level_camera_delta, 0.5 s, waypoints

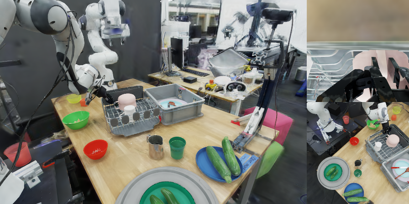R -282 439 930, 57 79 23, -38 1 93, 22. Camera 534, -2 43 90, 100 5 0

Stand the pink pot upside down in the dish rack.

R477440492501500500501
